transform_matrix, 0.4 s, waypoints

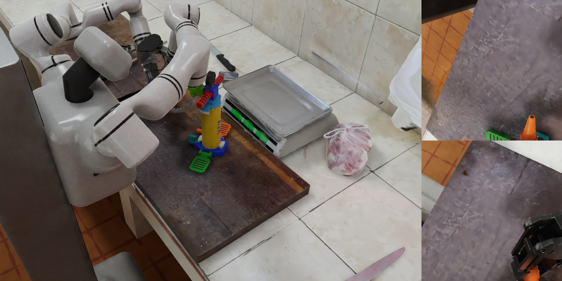R 287 119 154, -13 15 -98, 86 51 -4, 17. L 277 140 151, -14 -67 -73, 75 41 -52, 26. Camera -221 -833 1010, 42 60 -68, 82 -58 0
right matrix: -0.495 0.859 -0.129 0.287 0.847 0.510 0.149 0.119 0.194 -0.035 -0.980 0.154; gripper: 0.017
left matrix: -0.651 0.746 -0.137 0.277 0.613 0.411 -0.675 0.140 -0.447 -0.523 -0.725 0.151; gripper: 0.026

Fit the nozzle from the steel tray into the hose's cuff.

right matrix: -0.495 0.860 -0.125 0.288 0.848 0.509 0.145 0.117 0.188 -0.034 -0.981 0.154; gripper: 0.032
left matrix: -0.653 0.744 -0.140 0.277 0.616 0.415 -0.669 0.142 -0.440 -0.523 -0.730 0.150
